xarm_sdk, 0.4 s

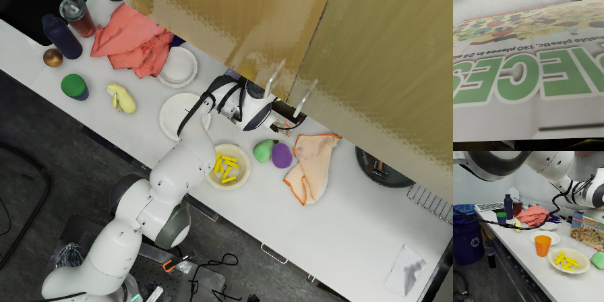R 828 -276 64, 38 -16 -91, 38 93 0, 25. Camera 295 -286 1460, 19 7 -98, 36 -93 0
arm.set_servo_cartesian([828.1, -276.5, 63.9, -180.0, 24.5, 158.0])
arm.set_gripper_position(242)

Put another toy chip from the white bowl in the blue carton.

arm.set_servo_cartesian([820.2, -273.8, 140.7, -180.1, 39.3, 157.9])
arm.set_gripper_position(236)
